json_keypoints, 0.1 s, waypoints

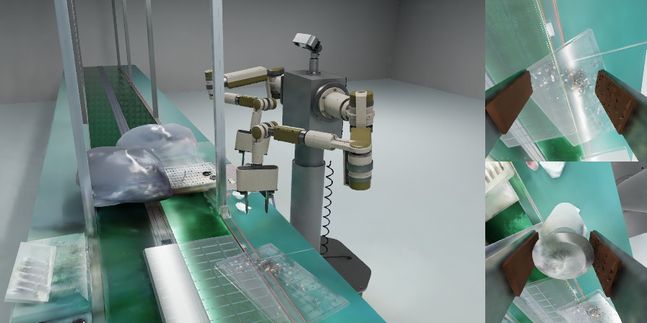R 288 -44 223, 12 -7 -99, -89 44 -14, 48. L 401 341 208, 0 0 -100, -97 25 -1, 66. Camera 944 1678 924, -32 -88 -34, -94 34 0
{"right": {"points": [272.6, -35.7, 341.3, 317.8, -59.1, 227.4, 257.4, -29.2, 217.7]}, "left": {"points": [400.3, 341.4, 327.8, 359.4, 352.0, 207.6, 442.4, 330.1, 208.0]}}

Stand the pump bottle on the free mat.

{"right": {"points": [272.9, -35.6, 341.2, 308.3, -54.1, 225.8, 268.5, -34.2, 219.2]}, "left": {"points": [399.8, 340.9, 328.1, 359.2, 351.3, 207.7, 442.2, 329.3, 208.4]}}
